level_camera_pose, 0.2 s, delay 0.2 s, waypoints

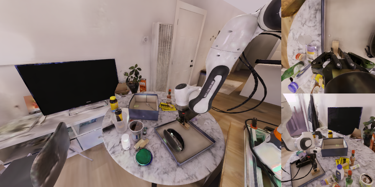R 344 538 525, 29 96 5, -88 29 -39, 27. Camera 582, -1 45 89, 100 2 0
R586635381529596505412529461027

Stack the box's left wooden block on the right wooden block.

R586636381528596506412528462000
